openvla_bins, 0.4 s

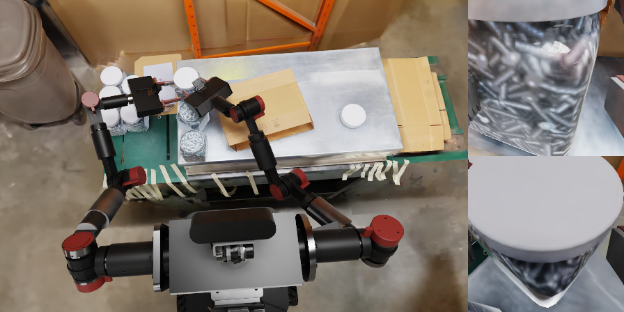R -147 -251 1156, -52 -44 73, 76 -62 17, 70. L -223 -245 1198, 91 -25 34, 35 90 -28, 66. Camera 1303, 0 -30 -96

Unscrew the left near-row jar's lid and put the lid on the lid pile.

128 126 129 128 128 129 182 128 128 128 128 128 128 240
